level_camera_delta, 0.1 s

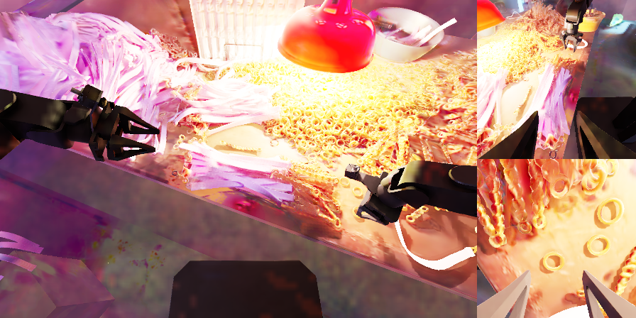R 327 533 171, -7 100 5, 61 0 79, 55. L -177 352 251, 94 34 1, 0 1 -100, 41. Base. Camera 578, 0 86 50, 100 0 0

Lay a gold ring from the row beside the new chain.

R497509498500499501501 L500500500500500500501 B500500500
